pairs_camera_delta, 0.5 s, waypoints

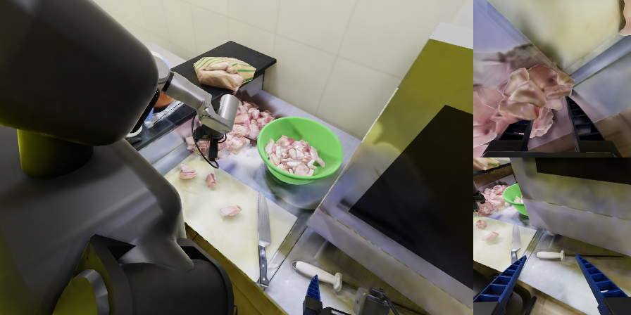R 228 293 481, 26 -23 94, 95 25 -20, 102. L -151 -75 983, -42 26 87, -90 2 -44, 53. Camera 762, 1 -63 -78

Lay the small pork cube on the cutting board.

L: position x=+1 y=+1 z=+0 rotation rx=+0.0 ry=+0.2 rz=+0.0 grip=-53
